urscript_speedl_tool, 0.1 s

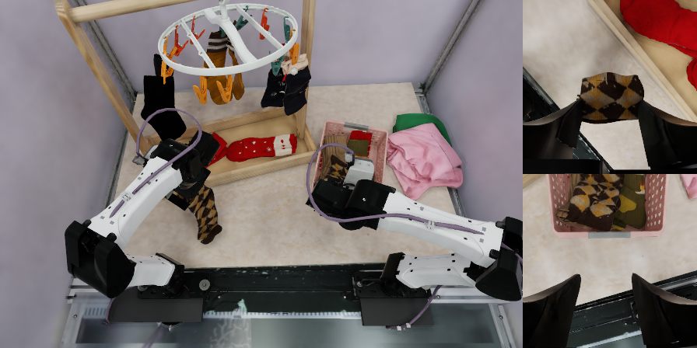R 188 792 327, 19 77 61, 96 -3 -27, 71. L -235 791 385, -42 86 28, 48 -5 88, 72. Camera 955, -4 88 48, 100 4 0

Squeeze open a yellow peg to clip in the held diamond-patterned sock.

speedl(in_tool([0.000, 0.000, 0.000, 0.00, 0.00, 0.00]), a=5) # right
rq_move(50) # right
speedl(in_tool([-0.005, 0.044, -0.067, -0.55, 0.21, 0.40]), a=5) # left
rq_move(72) # left
